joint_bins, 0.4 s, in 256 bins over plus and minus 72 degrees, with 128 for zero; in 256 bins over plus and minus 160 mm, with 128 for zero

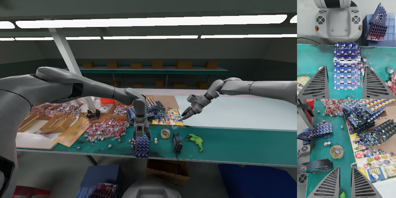R joints 47 -65 -115 -82 43 -15 59, 567 -271 211, 11 46 -88, 97 -24 0, 32. L joints -46 32 121 -99 9 -24 -61, 424 77 122, -5 0 -100, 2 100 0, 107. Base. Camera 48 24 726, 84 0 -54, 0 -100 -1

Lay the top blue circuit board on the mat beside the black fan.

128 128 128 128 127 128 128 67 129 127 128 131 126 125 128 230 128 128 128
